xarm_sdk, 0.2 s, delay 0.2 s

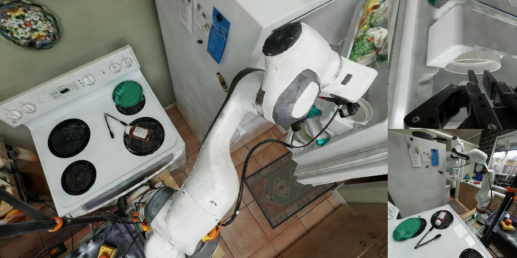R -5 -670 620, -52 -62 -59, 78 -63 -2, 17. Camera 50 -181 1073, 28 -20 -94, -59 -81 0
arm.set_servo_cartesian([-5.5, -670.0, 620.0, -178.4, 54.0, 52.2])
arm.set_gripper_position(163)

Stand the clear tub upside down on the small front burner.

arm.set_servo_cartesian([-16.2, -690.4, 607.4, -180.2, 54.6, 50.5])
arm.set_gripper_position(169)
